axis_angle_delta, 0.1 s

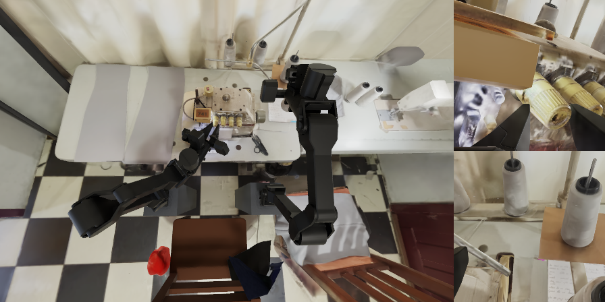R 357 -227 325, 85 1 -52, 1 -100 0, 86. L 267 3 168, 88 -46 -7, -42 -85 33, 21. Camera -3 -11 812, 26 -5 -96, 0 -100 5

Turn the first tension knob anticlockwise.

right position: 0.0 0.0 0.0
left position: 0.0 -0.1 0.1; rotation: -0.86 0.47 -0.21 1.6; gripper: 1.4
